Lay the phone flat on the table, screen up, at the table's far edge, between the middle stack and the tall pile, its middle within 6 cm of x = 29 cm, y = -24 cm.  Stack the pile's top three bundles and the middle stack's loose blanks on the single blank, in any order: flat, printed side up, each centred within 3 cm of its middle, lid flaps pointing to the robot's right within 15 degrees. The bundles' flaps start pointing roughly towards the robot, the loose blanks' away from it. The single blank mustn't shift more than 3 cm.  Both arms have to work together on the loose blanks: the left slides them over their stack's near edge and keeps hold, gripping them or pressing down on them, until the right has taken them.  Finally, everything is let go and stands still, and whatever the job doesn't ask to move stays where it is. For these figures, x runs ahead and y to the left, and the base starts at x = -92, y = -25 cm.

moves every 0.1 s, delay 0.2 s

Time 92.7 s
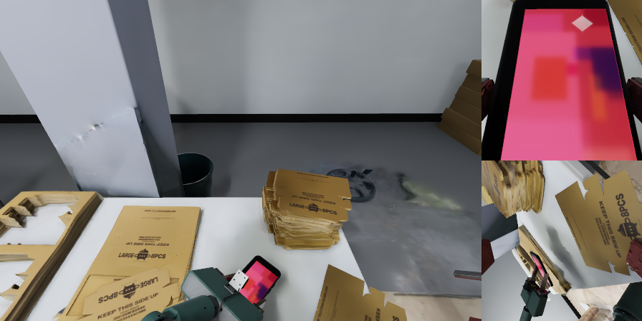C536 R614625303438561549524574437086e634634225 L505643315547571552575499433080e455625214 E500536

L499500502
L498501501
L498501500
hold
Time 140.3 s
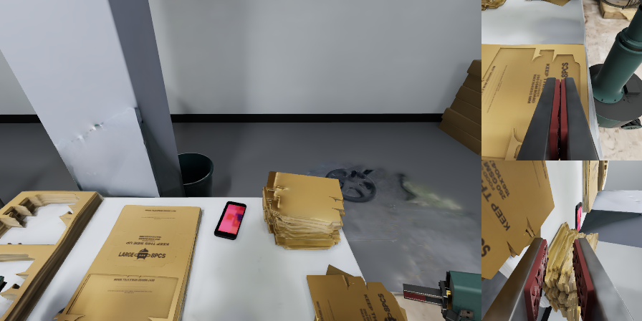C536 R596640314416535542468406515014e649623213 L403624287584555503503500400000e354625226 E500536

R492487506501509504500
R498498500
hold
hold
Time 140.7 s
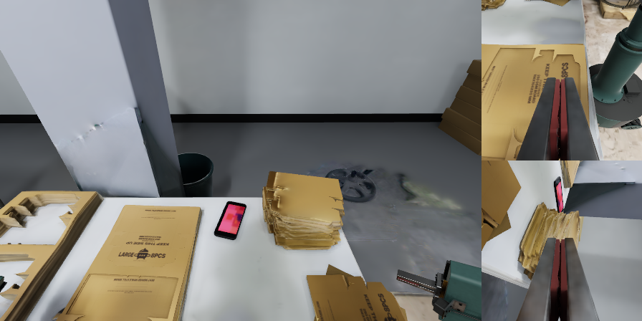C536 R592632318422527557479404517000e643625205 L403624287584555503503500400000e354625226 E500536

hold
R499499502e500501502
R497496507503501502500e498502503
R494491513507502504500e494505504
R492485520509504506500e490508506
R490481525511506508500e487510508
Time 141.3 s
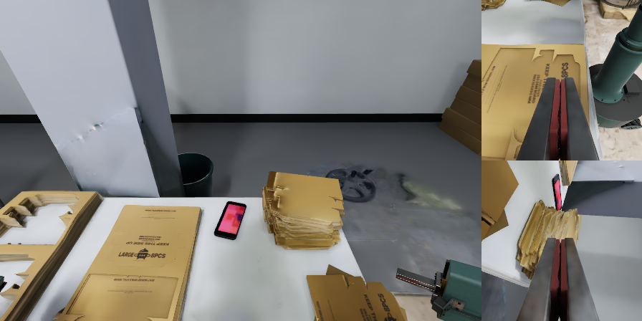C536 R591631320423524559480403514000e642626206 L403624287584555503503500400000e354625226 E500536

R490478530512508509500e483512510
R492476533513510510500e481513512
R493475536513513511500e478513513
R496476538512515511500e476513515
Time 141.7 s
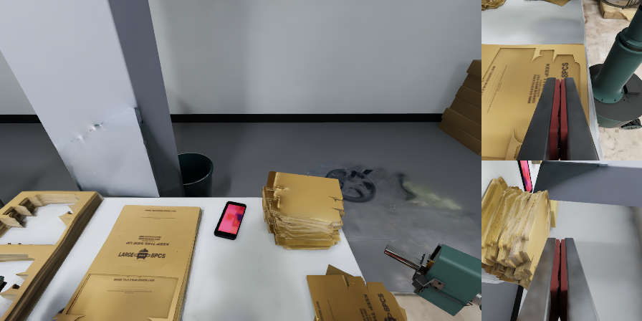C536 R587621334429500571494400495000e635631211 L403624287584555503503500400000e354625226 E500536

R499479538511516510500e474513517
R501483539509518510500e472513518
R501489538505519510500e471511519
R500496537502519509500e469510520
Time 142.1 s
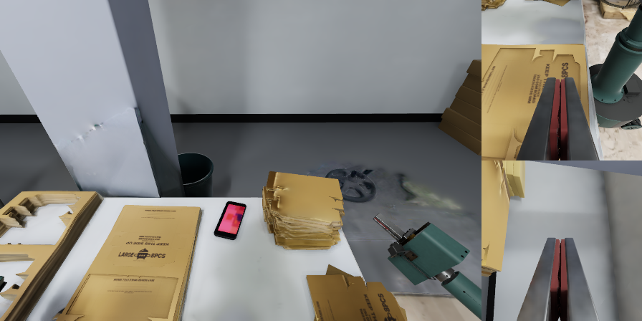C536 R587612351451478584505403477000e624637217 L403624287584555503503500400000e354625226 E500536

R498503535499519507500e468508521
R494509533495518506500e468506521
R489515530492515504500e469504521
R485520526490514502500e469502520
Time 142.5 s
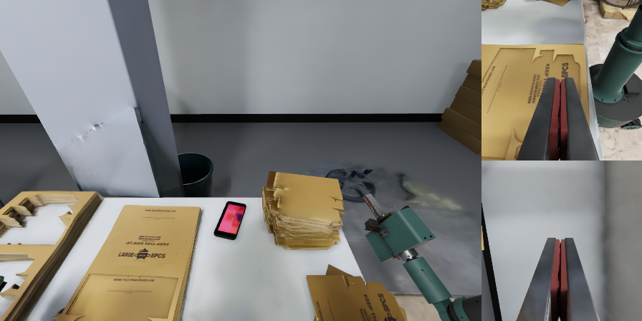C536 R587613364477475594509403476000e613640225 L403624287584555503503500400000e354625226 E500536

R478525521487511504500e468501519
R473526516486509500500e470499517
R469526512486506499500e472498517
R466524508486503499500e474497515
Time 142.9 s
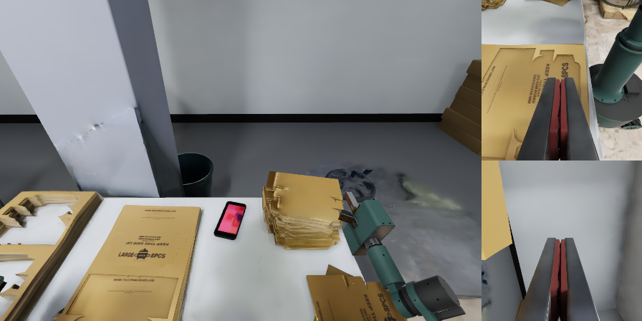C536 R579622375497490599507401491000e600641233 L403624287584555503503500400000e354625226 E500536

R466522505486502498500e476496514
R467520502487500497500e479496512
R470516499489499497500e483496509
R475512498491499498500e487496507
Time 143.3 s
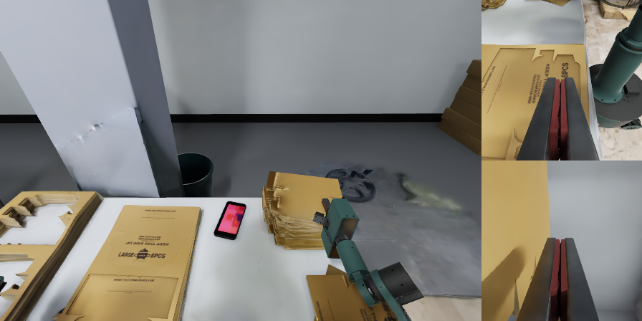C536 R565633378502512599504401512000e589640239 L403624287584555503503500400000e354625226 E500536

R482509498494499499500e491497505
R490505498497499499500e495499502
R496501499e498499501
hold
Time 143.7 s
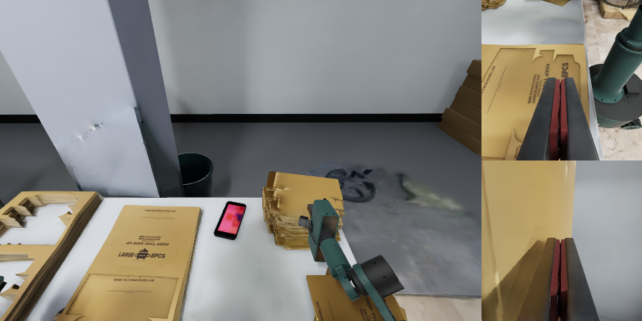C536 R556638377501524597500403524000e584639242 L403624287584555503503500400000e354625226 E500536

hold
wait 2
R499505501
R499510501
R500510500
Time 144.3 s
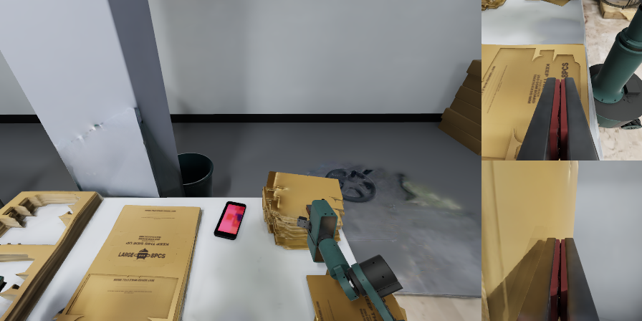C536 R555639377500525597500403525000e583638242 L403624287584555503503500400000e354625226 E500536

R500509500
R499507496
R499505492
R500503490
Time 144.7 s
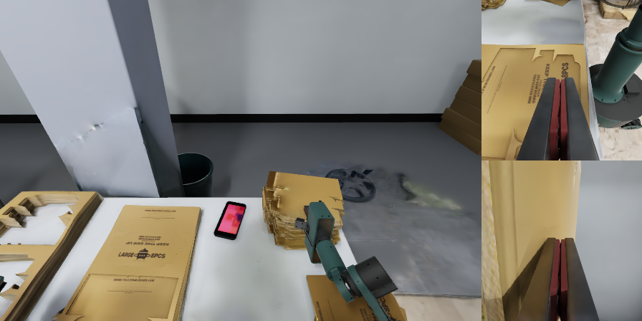C536 R554640377500522597500403522000e583639241 L403624287584555503503500400000e354625226 E500536

R499503488
R499503487
R499503488
R499503488
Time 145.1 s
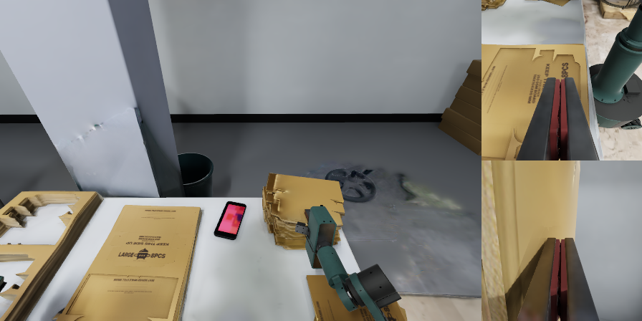C536 R554640373500522598500402522000e582639237 L403624287584555503503500400000e354625226 E500536

R499503488
R499496491499501500500
R499489493500502500500
R498492491501503500500
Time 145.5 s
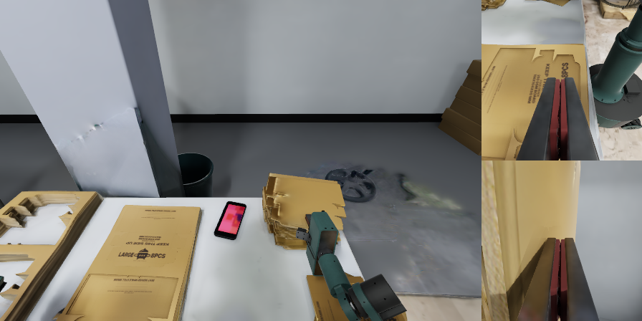C536 R554640368501523597500403523000e581639232 L403624287584555503503500400000e354625226 E500536

R496498489502504500500
R495500488503505500500
R496501487503505500500
R496501487502504500500
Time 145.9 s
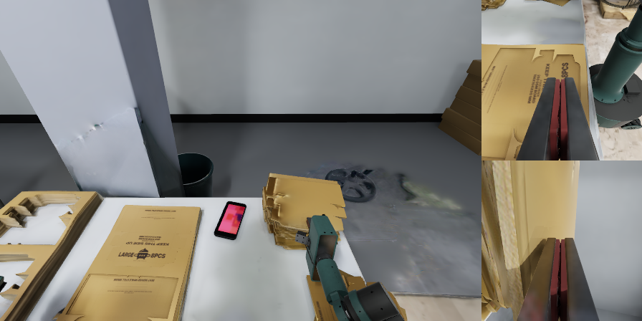C536 R553639364507521598501402521000e575638227 L403624287584555503503500400000e354625226 E500536

R496501488502504500500
R496500488503505500500
R495500487503505499500
R497502490503504499514
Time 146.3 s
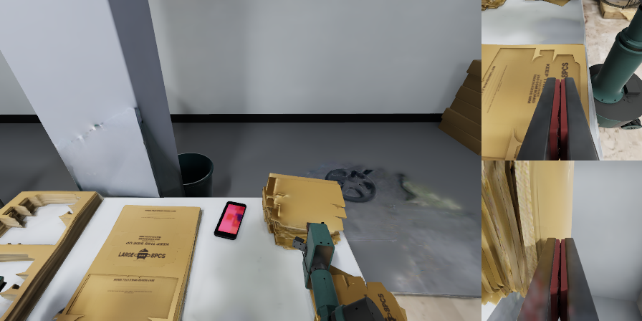C536 R551639358514517598503401516000e568636221 L403624287584555503503500400000e354625226 E500536

R498505492504503499508
R498508496505501498514
R499511499506500498512
R500509502505500499514
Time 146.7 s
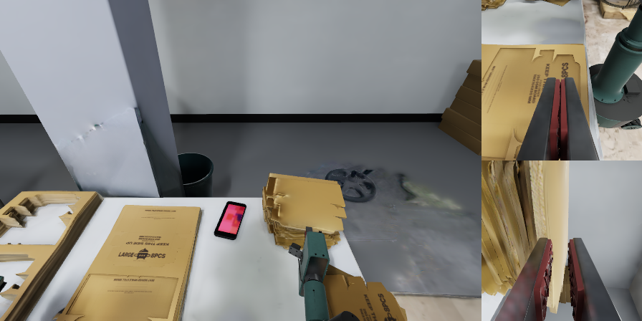C536 R549640355518510598503401510016e566635218 L403624287584555503503500400000e354625226 E500536

R501507504504500498509
R502504508
R503501512
R502500513
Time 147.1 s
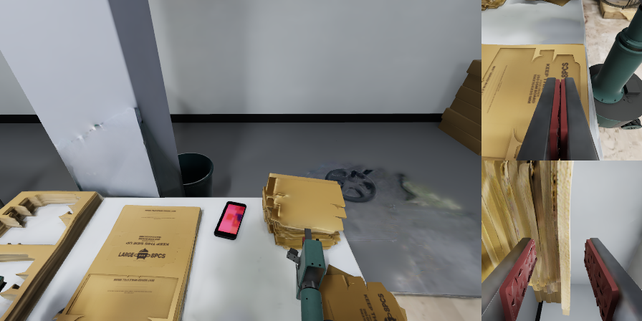C536 R549645356518505598501400505030e569636220 L403624287584555503503500400000e354625226 E500536

R502500512
R503500512
R503500513
R501500508501500500482
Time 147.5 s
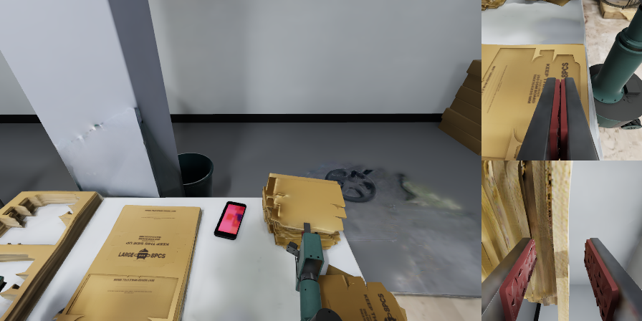C536 R550644362518504598501400504030e570637225 L403624287584555503503500400000e354625226 E500536

R500499502502500500482
R500500500501500500481
R500500500500500500486
R500500500500500500492
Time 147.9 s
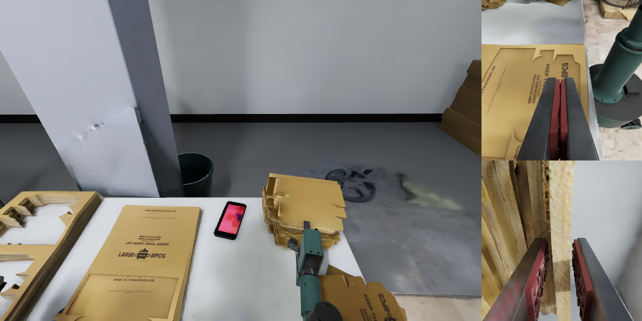C536 R551643364518502598500400502009e571637228 L403624287584555503503500400000e354625226 E500536

R500501500500500500492
R500500500500500500492
R500489498501498500492
R501479497502497500492
R504479490501491500492
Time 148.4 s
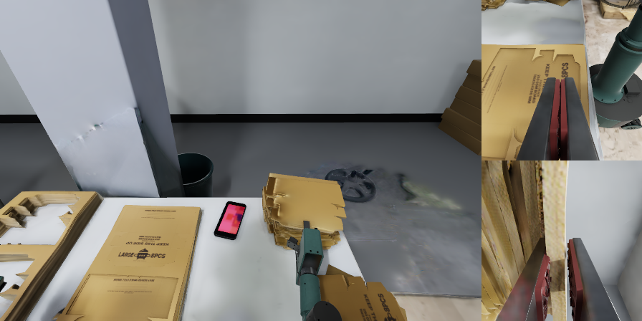C536 R551642364517502598501400502008e572637226 L403624287584555503503500400000e354625226 E500536

R505482482500485500492
R508481480501483500492
R508485479501482500492
R508485479500482501492
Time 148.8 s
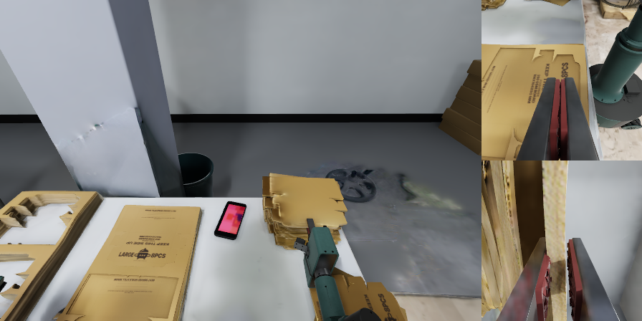C536 R552635357498502600500400502008e584639220 L403624287584555503503500400000e354625226 E500536

R508485478500482500492
R507484478500482500492
R508484479500482499492
R506491489500490499492
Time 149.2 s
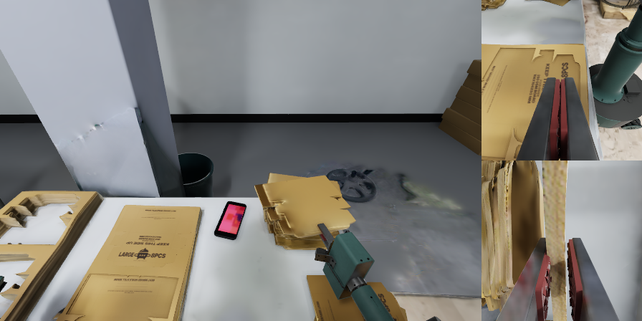C536 R555629349474502597501400502008e610639219 L403624287584555503503500400000e354625226 E500536

R503498498
hold
hold
hold
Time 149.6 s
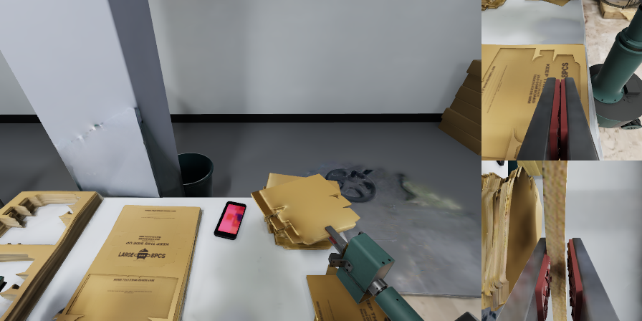C536 R557626345462502592500400502008e629635222 L403624287584555503503500400000e354625226 E500536

hold
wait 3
R500500500501499500492e500500499
R499499501502498500492e502499500
R499499501503497499492e504498502
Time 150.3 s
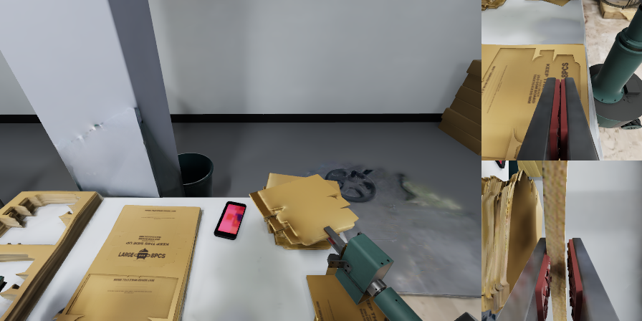C536 R556625345461501592500400502008e629634222 L403624287584555503503500400000e354625226 E500536

R499497502505495499492e507497503
R499496502505494499492e509496505
R499497501506492498492e511495505
R498498499507490497492e513494506
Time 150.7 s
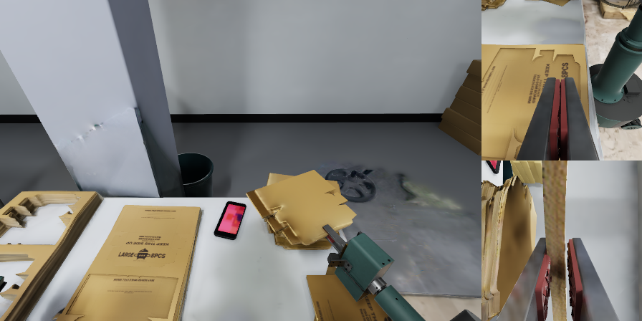C536 R556624346455496589499400495008e632633223 L403624287584555503503500400000e354625226 E500536

R499499498507489496492e515493507
R500502496506487496492e516492507
R502505493506486495492e517490507
R504507490505485495492e518489507
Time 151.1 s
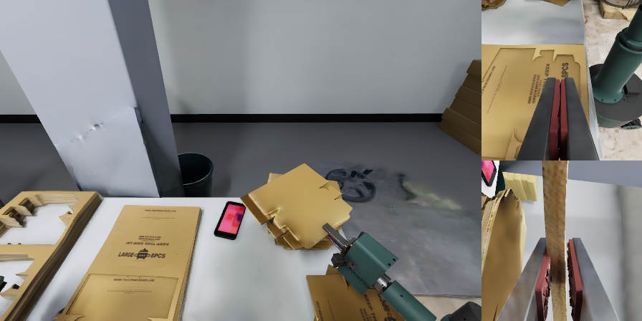C536 R555624345440490580496401485008e637630226 L403624287584555503503500400000e354625226 E500536

R506511487503484495492e517489507
R510514484501483494492e517488506
R514516481500482493492e518487506
R518518479499483492492e517486506
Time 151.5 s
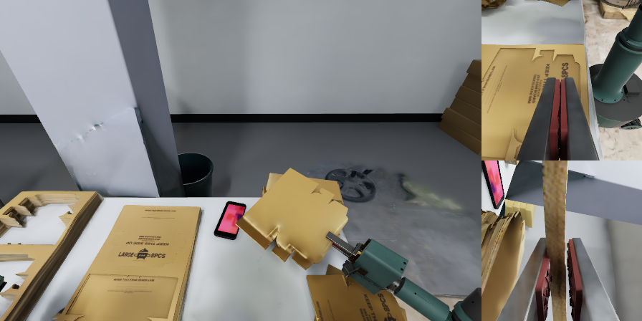C536 R557628339422492562493402479008e645626229 L403624287584555503503500400000e354625226 E500536

R522520477497484492492e517486505
R525521475495484492492e516486504
R529520474494484492492e515486504
R533518473493486492492e514486503
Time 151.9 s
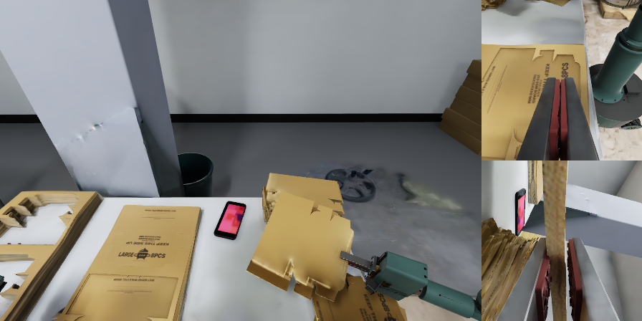C536 R566636329408504540487403481008e652620231 L403624287584555503503500400000e354625226 E500536

R535516473492487492492e514486502
R535514473491488492492e512487503
R535511474491490493492e511488501
R533509475492491494492e510489501
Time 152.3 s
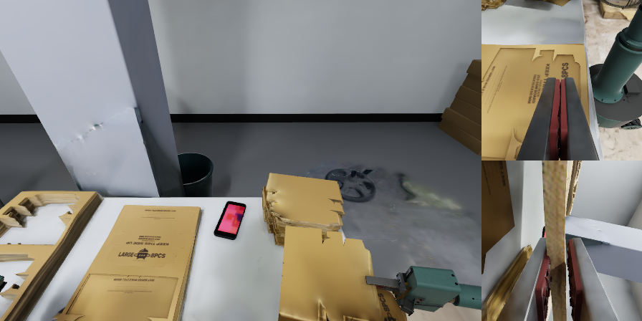C536 R581643317404519519479403490008e658614232 L403624287584555503503500400000e354625226 E500536

R530507478492492494492e508490501
R526504481493494495492e507491501
R522502485495495497492e506493500
R516502488496496498492e504495501
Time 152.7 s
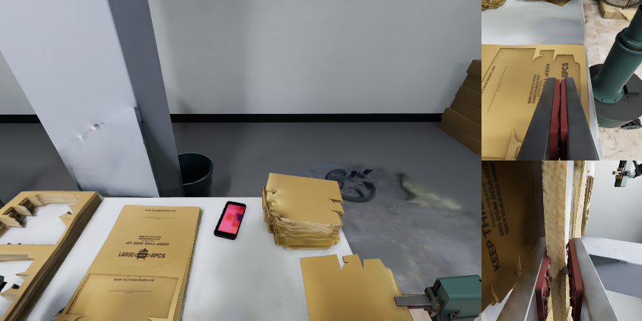C536 R593646307404529505471404498008e661610233 L403624287584555503503500400000e354625226 E500536

R509501493497498498492e502497499
R503500497e501499499
hold
hold
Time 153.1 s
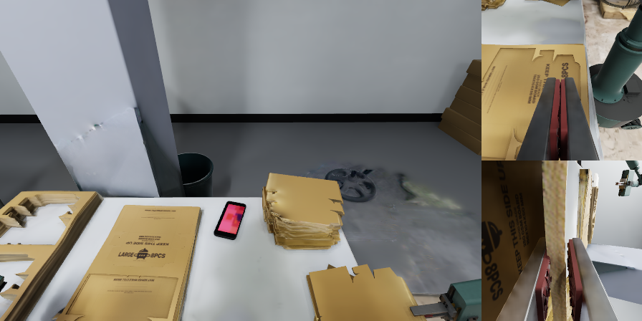C536 R598647304405532500468405501008e663608233 L403624287584555503503500400000e354625226 E500536

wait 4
R500505501
R500510503
R500512503500501499507
R499512502500500498500
R500513501500500494514
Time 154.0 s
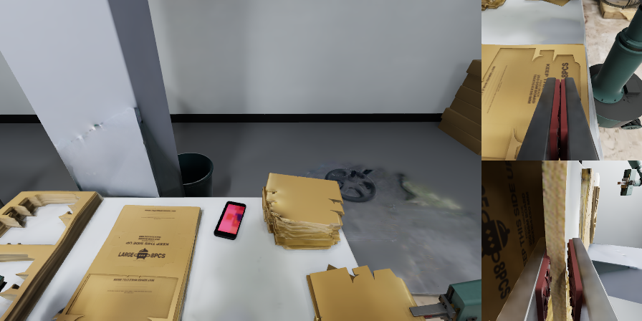C536 R598650305405532501468405501008e662608234 L403624287584555503503500400000e354625226 E500536

R501512500500500490512
R501512499500500490519
R502513500500500490515
R503512500500500490518
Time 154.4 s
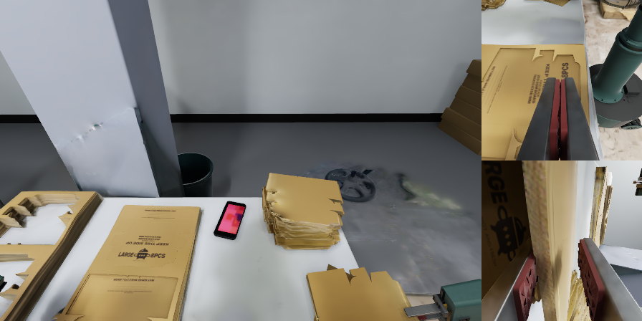C536 R598654305409541501459409500027e663608234 L403624287584555503503500400000e354625226 E500536

R503510500500500491513
R507506500500500495500
R511503500
R512501500
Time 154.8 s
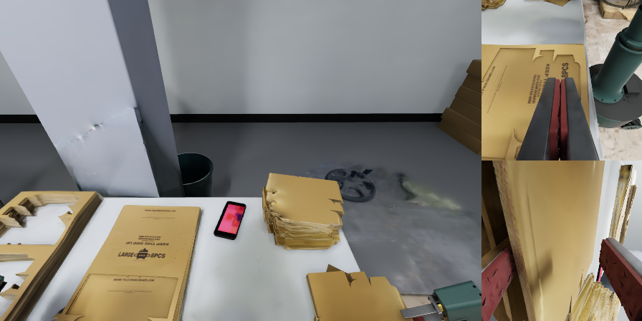C536 R599659305415553500447415501050e664606233 L403624287584555503503500400000e354625226 E500536

R512500500
R511499500
R510499501500501500500
R501489506501508503490
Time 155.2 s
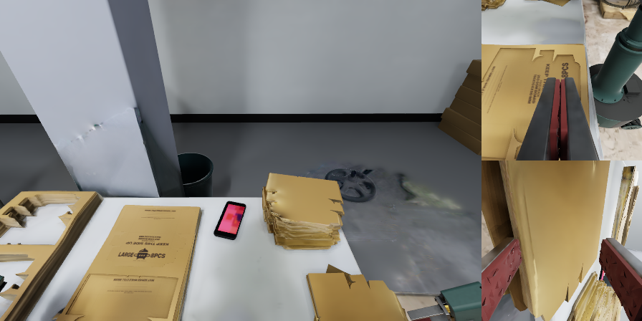C536 R604659305415553500447415501050e665605233 L403624287584555503503500400000e354625226 E500536

R491480510502514506490
R488477511502515506486
R488476511502515507489
R487476511502516507485
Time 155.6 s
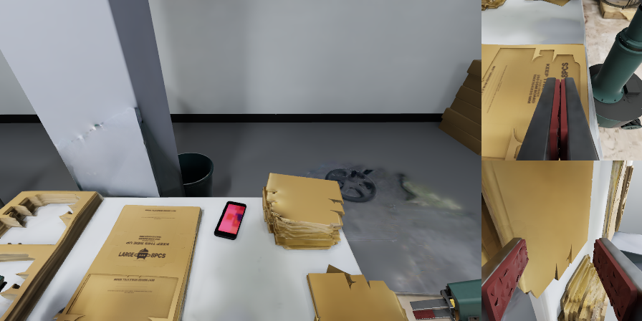C536 R603651309413547517453412507035e667602226 L403624287584555502503500400000e354625226 E500536

R487476511502516507488
R487476511502516507485
R487476511502516507488
R488476511502516507485
